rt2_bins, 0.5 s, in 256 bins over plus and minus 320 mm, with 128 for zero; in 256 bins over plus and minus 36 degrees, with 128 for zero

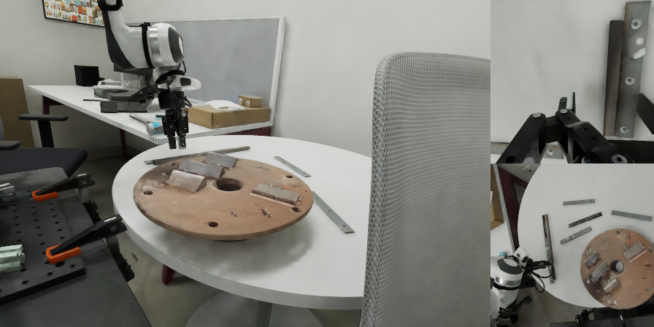R 462 256 46, 0 -28 -96, -5 96 -28, 61. Camera 150 -499 298, 57 75 -34, 81 -58 9

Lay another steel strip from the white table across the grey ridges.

0 143 93 144 139 119 42 129
